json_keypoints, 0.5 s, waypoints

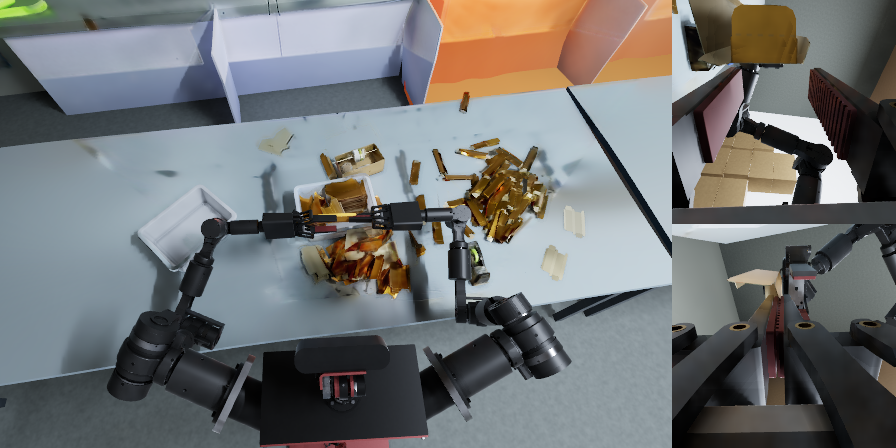R 463 -70 275, 0 100 1, -99 0 13, 1. L 441 -2 284, 0 -100 -1, 13 -1 99, 47. Camera -120 15 1313, 48 -2 -88, -5 -100 0
{"right": {"points": [463.8, -190.3, 274.3, 473.7, -70.2, 273.7, 453.2, -70.3, 276.3]}, "left": {"points": [441.2, 117.7, 285.0, 445.7, -2.5, 317.4, 436.8, -2.1, 251.1]}}

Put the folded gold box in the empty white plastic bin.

{"right": {"points": [466.1, -191.3, 274.6, 475.3, -71.2, 274.2, 455.4, -71.4, 276.7]}, "left": {"points": [443.0, 112.7, 285.4, 447.4, -7.4, 318.6, 438.4, -7.2, 251.4]}}
